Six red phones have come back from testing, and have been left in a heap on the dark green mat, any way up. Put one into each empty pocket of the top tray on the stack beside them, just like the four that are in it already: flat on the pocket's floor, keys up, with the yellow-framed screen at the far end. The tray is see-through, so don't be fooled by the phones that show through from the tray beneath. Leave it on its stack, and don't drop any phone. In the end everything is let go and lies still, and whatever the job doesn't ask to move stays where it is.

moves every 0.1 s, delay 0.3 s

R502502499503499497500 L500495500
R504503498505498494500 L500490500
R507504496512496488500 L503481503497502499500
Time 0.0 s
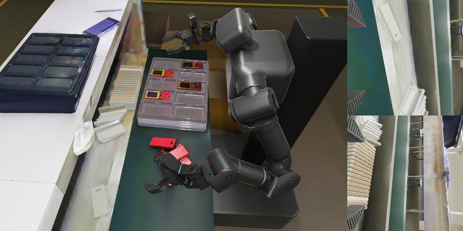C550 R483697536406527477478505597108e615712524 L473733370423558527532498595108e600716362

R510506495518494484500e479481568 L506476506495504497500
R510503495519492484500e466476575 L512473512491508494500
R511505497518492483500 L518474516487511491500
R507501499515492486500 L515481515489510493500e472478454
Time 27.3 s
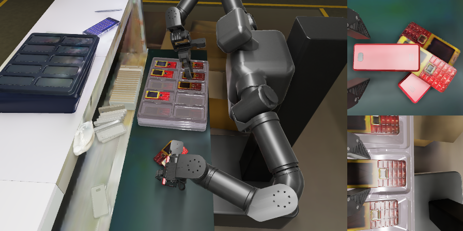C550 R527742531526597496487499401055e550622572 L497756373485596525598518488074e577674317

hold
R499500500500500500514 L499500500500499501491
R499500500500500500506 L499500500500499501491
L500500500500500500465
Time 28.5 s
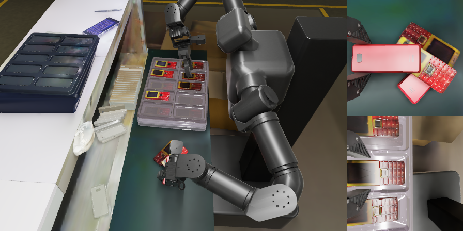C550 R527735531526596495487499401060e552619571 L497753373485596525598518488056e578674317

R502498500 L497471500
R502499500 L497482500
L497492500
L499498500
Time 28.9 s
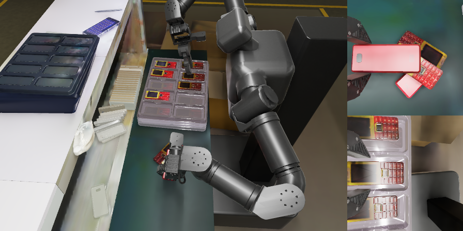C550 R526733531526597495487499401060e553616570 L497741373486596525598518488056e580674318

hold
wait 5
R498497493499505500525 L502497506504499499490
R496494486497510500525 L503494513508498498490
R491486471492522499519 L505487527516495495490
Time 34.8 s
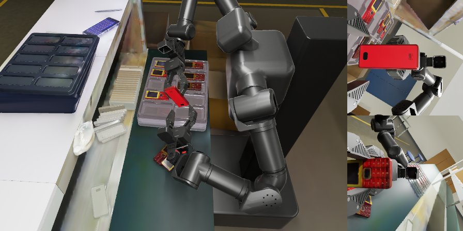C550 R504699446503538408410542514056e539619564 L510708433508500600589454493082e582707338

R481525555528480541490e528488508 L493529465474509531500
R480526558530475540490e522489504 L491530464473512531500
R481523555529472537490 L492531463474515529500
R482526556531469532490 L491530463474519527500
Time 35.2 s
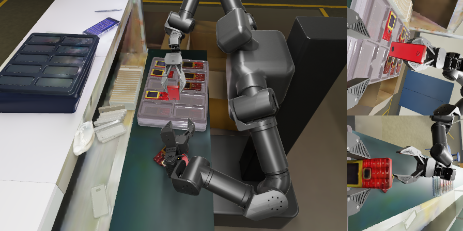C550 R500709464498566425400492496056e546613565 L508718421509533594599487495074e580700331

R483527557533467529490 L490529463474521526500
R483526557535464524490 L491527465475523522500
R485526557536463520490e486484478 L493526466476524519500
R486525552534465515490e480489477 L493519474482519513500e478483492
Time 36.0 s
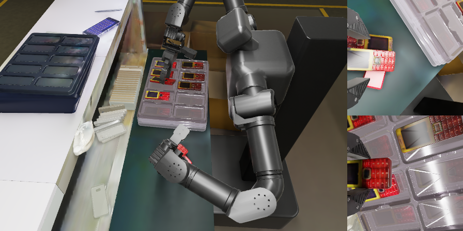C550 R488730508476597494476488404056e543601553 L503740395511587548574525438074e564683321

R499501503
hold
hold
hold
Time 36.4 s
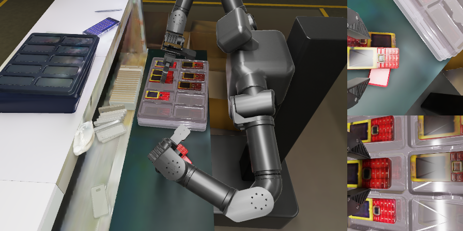C550 R487732512475597503487499401056e539599548 L503740395511588547573525436074e563683320

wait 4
R499506500 L500506504500500497500
R499511500 L500513508500501495500
R501518500501500499490 L501519512501501494500
R501520499 L501522514501501494500
R502518498502500499490 L502520512500501496500
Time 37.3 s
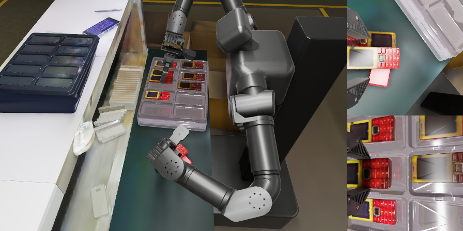C550 R486734513474597503487500401056e537600547 L503742396514588546573522436074e561684321

R502515499 L502517510
R501510499 L502512507
R501507499 L502509506e499501501
R500503499 L500505503e498498499
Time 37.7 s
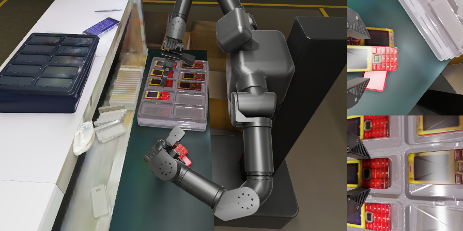C550 R486741513475597505487501401056e533604547 L503750400519587545573518435074e557689324

R500502498 L501503501
hold
hold
R500501499500500500514 L500500501501500500491
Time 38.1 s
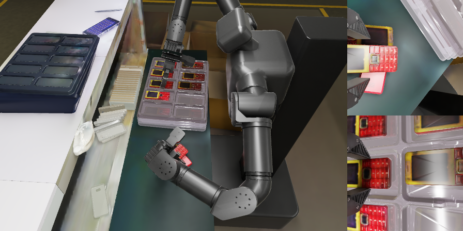C550 R486742513475597505487502401056e531605546 L503753401519587546574518435074e557690325

R500501499500500500506 L501501501501500500491
R500500500 L501501501500500500465
R500499500 L501501501500500500469
R500491500 L501499501500500500477
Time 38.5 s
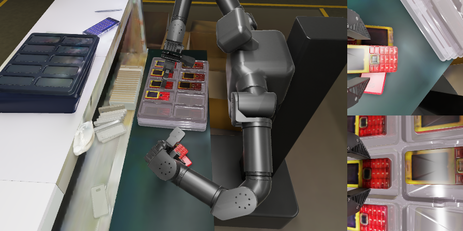C550 R486743513475597505487502401061e531605546 L503753401519587546574519435065e557690325

R501482500 L500498500500500500483
R499476500 L500490500500500500483
R500475501 L500481500500500500483
R499482501e515493507 L499475500
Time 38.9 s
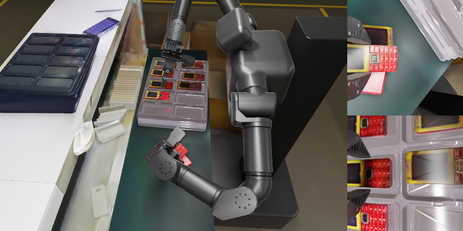C550 R486739512475597505487502401061e533603546 L504753402519587546573519435055e557690325

R499490501e509498507 L499473500
R500496499 L499479500
R499498500 L499486500e497487494
L500494500e498490496
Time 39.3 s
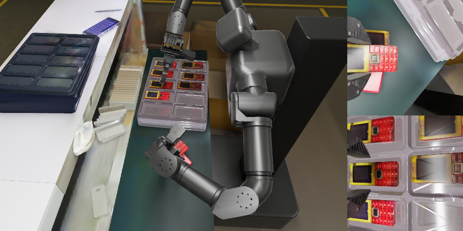C550 R486733512476597505487502401061e537600547 L504744402519587546574518435055e556687323

L499498500
hold
hold
hold
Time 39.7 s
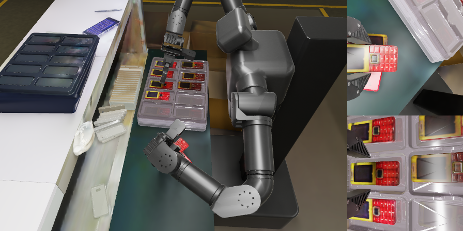C550 R486732512475597505487502401061e538600548 L504741401519587546573518435055e555683322

R501499508 L501497508499503501490
R501499516 L504495515498506502490
R502500535 L509490533495513504490
R503500550 L513487545492519505490
R503499555 L516484560492525505490e444531544
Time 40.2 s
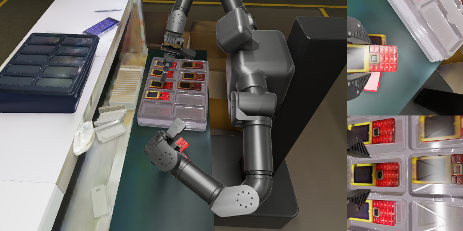C550 R487732515475597505488502401061e540599550 L505740404520588544571518432055e552687325

R502499551e524504519 L517485563491528505490e431516551
R502499534e516504514 L517487563491529504490
R501500518 L517489561491528502490
R501500507 L516493558490528500490e426465569
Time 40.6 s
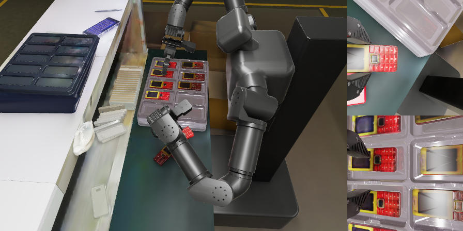C550 R488732534475597505488502401061e547600555 L511736425526593524545511411055e534695340

R500500503 L515496558489528499490
L511499548491524499490
L509500539493519498490e474474564
L503501522496510498490e485477536
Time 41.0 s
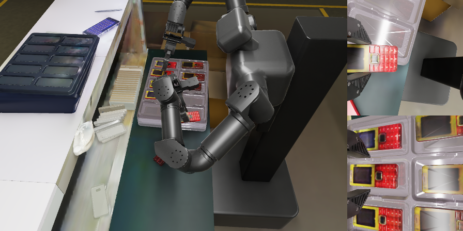C550 R488732539475597505487502401061e550600557 L520732452532595499502498400055e507687368

L499501511498504500490
L498501501
Le498494502
Le498494500
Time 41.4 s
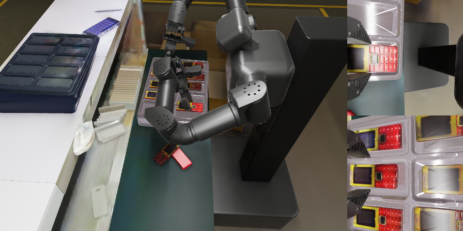C550 R488732539475597505487502401061e550600557 L522732461533594490489493401055e499680385

hold
hold
hold
L500505500
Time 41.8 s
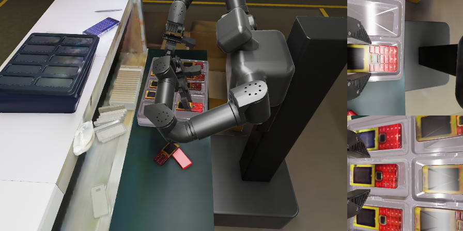C550 R488732539475597505487502401061e550600557 L522732461533594489488493401055e498679385

L500511500
L500518500e497491501
L501521500e496487501
L497518497
L499514498
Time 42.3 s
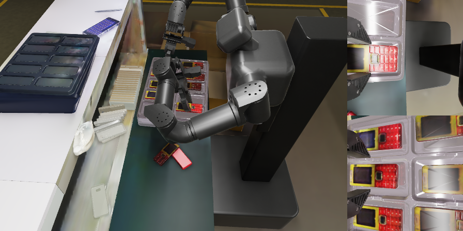C550 R488732539475597505487502401061e550600557 L523736461534594491488494401055e498678385

L500509500e496489503
L501507500e495484504
L497503499
L498503499
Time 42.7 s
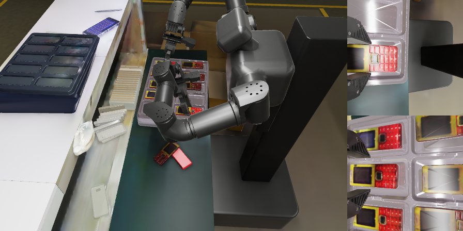C550 R488732539475597505487502401061e550600557 L523742461534594490488494401055e497675386

L499502499
L499502499e498493502
L499502499499500501514e498491502
L499502499499500501505
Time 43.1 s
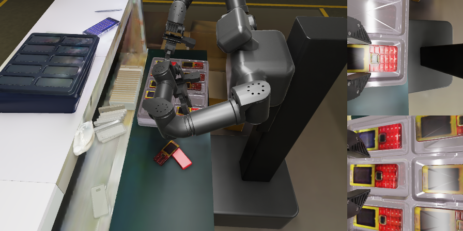C550 R488732539475597505487502401061e550600557 L522742461534594490488494401055e496672386

L499502499
hold
hold
hold
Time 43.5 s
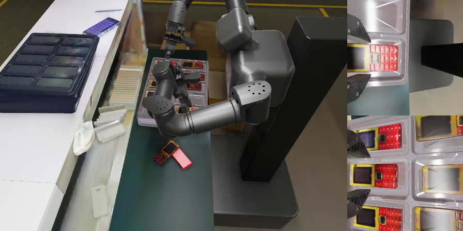C550 R488732539475597505487502401061e550600557 L522742461533594489488493401061e496671387

hold
hold
hold
hold
L500493501
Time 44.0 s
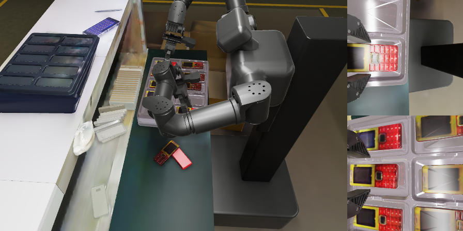C550 R488732539475597505487502401061e550600557 L522742461533594489488493401060e496670386

L500487500
L499479499
L498474497500499501500e496478494
L491479485500492502514e498476477
L483487472500487503514
L476497456500479503511
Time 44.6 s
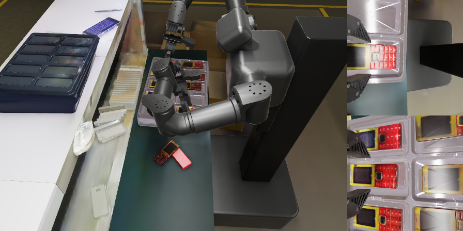C550 R488732539475597505487502401061e550600557 L521734460533594490491493401061e496666380

L473502448501475503500
L471507442501473502500
L472509443501473500500
L471513443500473499500
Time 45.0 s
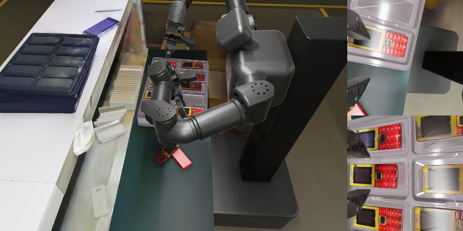C550 R488732539475597505487502401061e550600557 L512733445530595499518493402073e500661364

L471516444500473499500
L475518449501475498500
L478517454501477497500e534510470
L486513469501485497500e522509482
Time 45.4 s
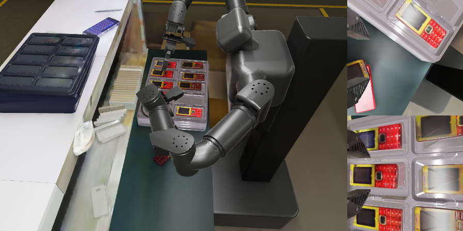C550 R488732539475597505487502401061e550600557 L499737422528595512553495416073e513661341

L492508482501491498500
L497503494501497499500
L500502498
hold
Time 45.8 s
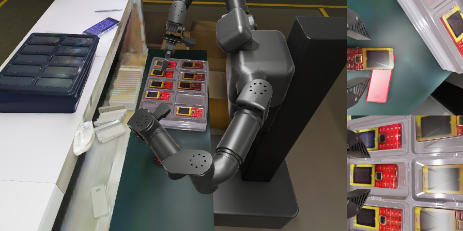C550 R488732539475597505487502401061e550600557 L492743408527594520572494431073e523663331

hold
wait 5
L502505501500500502500
L503511502500500503500
L507518502500500503500
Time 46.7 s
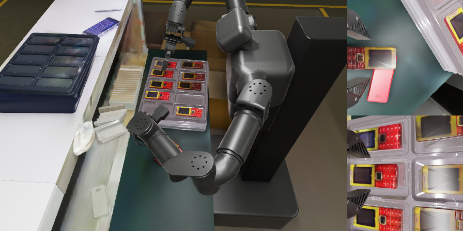C550 R488732539475597505487502401061e550600557 L492743408527594520572494431073e524663330

L508523503
L509521503
L507519503
L504514501
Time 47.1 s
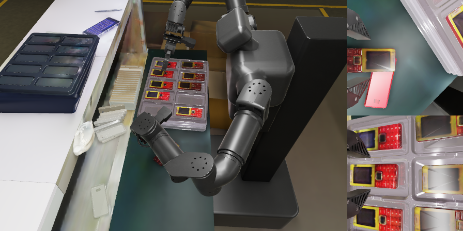C550 R488732539475597505487502401061e550600557 L493749410523595521572498431073e524665330

L503510500
L501506500
L501504500
L501503499
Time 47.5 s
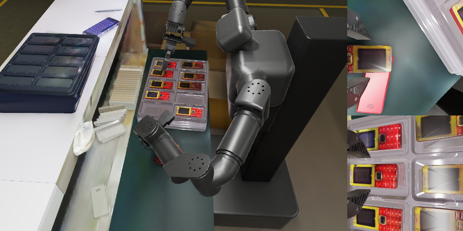C550 R488732539475597505487502401061e550600557 L495754411523595521572498431073e523666331

L500502498
L500502498499499501491
L500502499499499501492
L501501499500500500466
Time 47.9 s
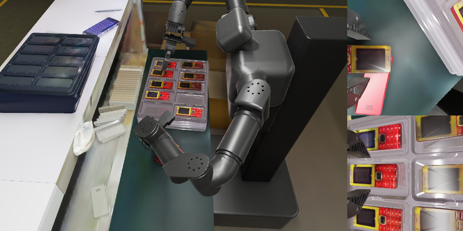C550 R488732539475597505487502401061e550600557 L495755411523595521572498431072e523667331

L500501499500500500470
L500500499500500500477
L500499499500500500483
L500490499500500500483
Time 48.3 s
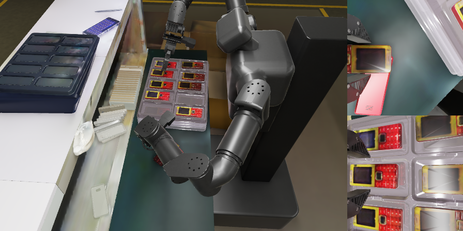C550 R488732539475597505487502401061e550600557 L496755411523595521572498431056e523667331

L500481500500500500483
L498472502
L497469502
L497475501e504498497
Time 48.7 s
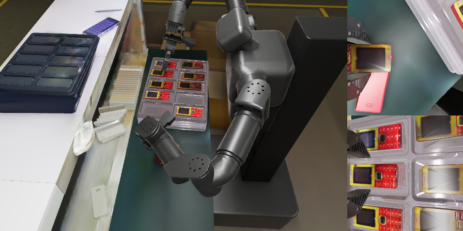C550 R488732539475597505487502401061e550600557 L496751410524595520572497431056e524666330

L497482501e503500498
L499491501
L499496501
L499498501
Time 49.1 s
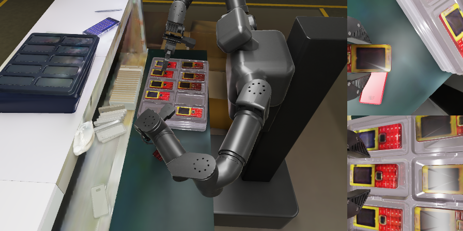C550 R488732539475597505487502401061e550600557 L496743411523595520572497431056e525664329

L499498501
L499498501
L499498501
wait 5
L499498502499497500490
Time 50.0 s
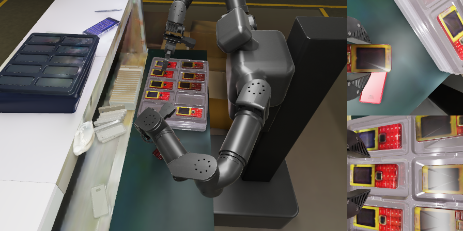C550 R488732539475597505487502401061e550600557 L496742411523595520573497432056e525664329

L498497505498493500490
L495493514496486500490
L493490520494481500490
L492488525494478501490
L492488526494475501490
L492488526494474501490
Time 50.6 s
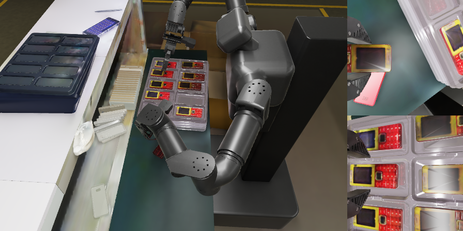C550 R488732539475597505487502401061e550600557 L494740415520596519584493447056e521664332

L491488527494474501490
L493492523495479501490
L495495518497485501490
L496497513498487500490
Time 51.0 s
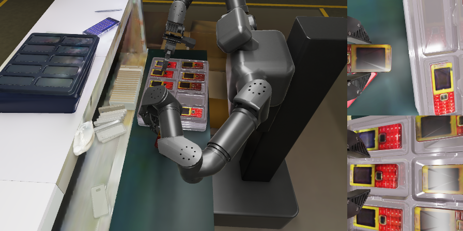C550 R488732539475597505487502401061e550600557 L490735426511598515599491487056e511664344

L494496511499489501490
L489493511498486503490e487466516
L489493512497484502490e487472519
L488493515497482502490e488480521
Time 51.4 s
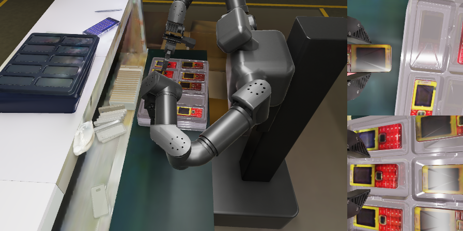C550 R488732539475597505487502401061e550600557 L490734431510598514599490501056e505663352

L487494516497480502490e490479519
L487495520497476502490
L485496520496473503490
L483498522495468503490
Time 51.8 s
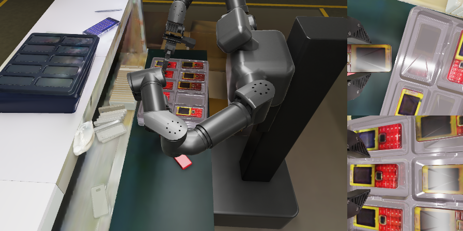C550 R488732539475597505487502401061e550600557 L489732438505599513596492526056e500652359

L483500524496465504490
L484502525497464504490
L488502526497465504490
L490503527498467504490
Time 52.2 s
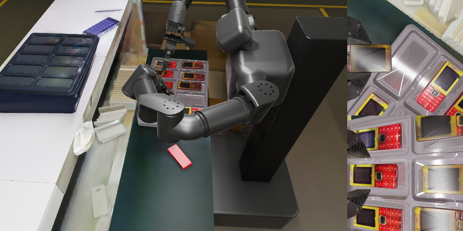C550 R488732539475597505487502401061e550600557 L483730450496599510574497567056e498644366

L492504528500468504490
L494506525501472503490e494520516
L497506523502476503490e494523518
L499505517502484502490
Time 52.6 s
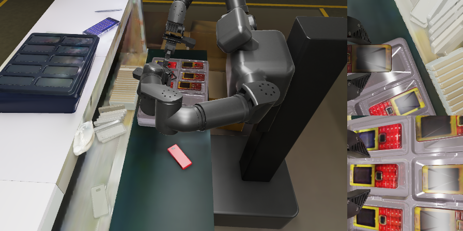C550 R488732539475597505487502401061e550600557 L477730461486599504534501594056e496645372

L501503510501491501490
L499502504500495500490
L501501501
hold
